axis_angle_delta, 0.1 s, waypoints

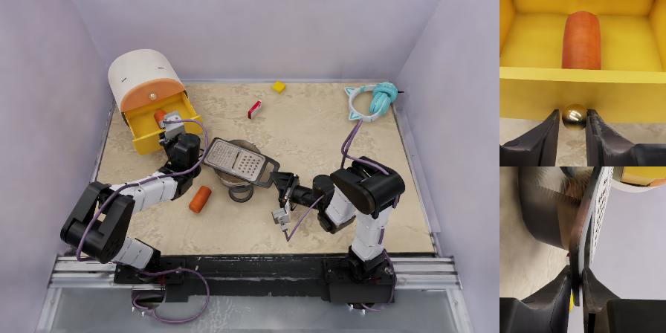R 283 -60 79, 40 89 -22, 9 20 98, 9. L 378 259 151, 85 47 -23, 48 -88 -2, 22. Camera -161 18 974, 47 0 -88, 0 -100 0

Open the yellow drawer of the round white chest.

right position: 0.0 0.0 0.1; rotation: 0.04 0.87 -0.49 0.5; gripper: 0.0
left position: -0.7 0.0 -0.7; rotation: -0.73 0.54 -0.43 1.3; gripper: 0.0
